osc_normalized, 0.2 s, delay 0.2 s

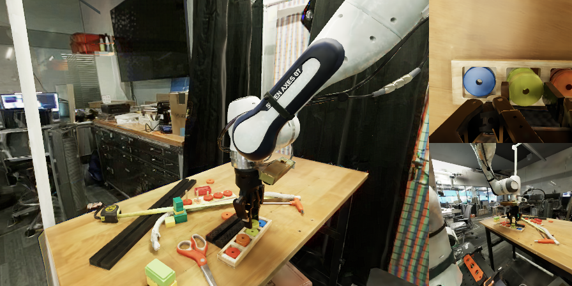R 467 19 47, -10 -2 -99, -14 99 -1, 35. Camera 133 473 423, 70 -66 -25, -69 -72 -3

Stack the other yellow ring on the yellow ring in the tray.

[-0.002, 0.002, -0.001, 0.000, 0.000, 0.000, 0.99]
